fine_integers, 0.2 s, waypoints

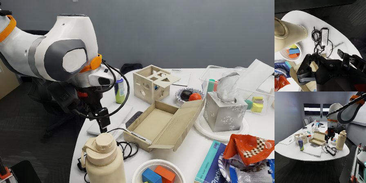R 345 107 146, 1 -1 -100, 11 99 -1, 80. Camera 131 -327 554, 58 63 -52, 72 -70 -4
34532,10720,14607,1671,31252,-132,7988

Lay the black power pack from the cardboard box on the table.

33367,10375,14740,1615,31369,34,8046
